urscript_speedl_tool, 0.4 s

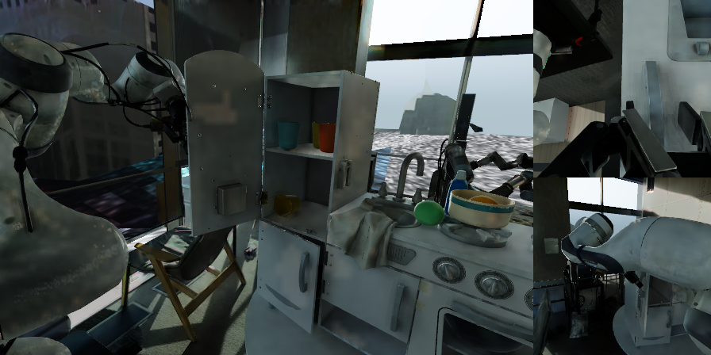R -201 107 752, 42 71 -57, 80 0 60, 46. Camera 266, 1 24 97, 100 -3 0

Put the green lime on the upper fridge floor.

speedl(in_tool([0.019, -0.102, -0.062, -0.48, 0.04, -0.52]), a=5)
rq_move(125)
